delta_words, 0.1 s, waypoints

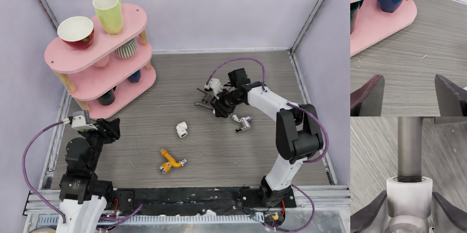R 163 897 518, -52 82 25, 47 3 88, 37. L -250 725 385, 10 12 99, 93 -36 -5, 47. Camera 955, -3 88 48, 100 3 0

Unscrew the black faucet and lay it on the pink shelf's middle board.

R left 40 up 63 near 5 tipaway 11 ccw 15 tipleft 8 close 37 L right 31 up 15 near 3 tipaway 1 cw 13 tipleft 20 close 1
